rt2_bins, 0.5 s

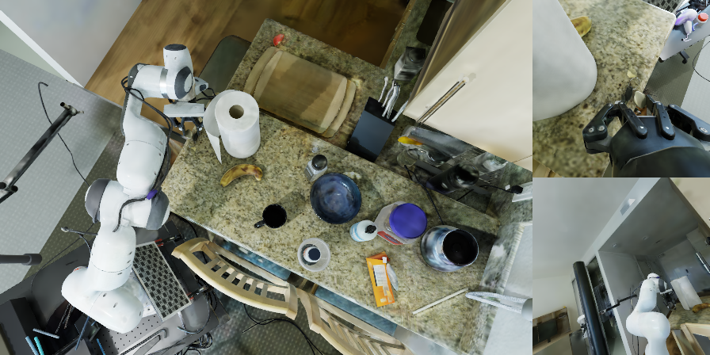R 491 385 13, -28 -43 -86, -85 53 1, 50. Camera 477 -153 1274, 12 18 -98, 84 -54 1

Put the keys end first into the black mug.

0 97 107 193 152 102 103 224
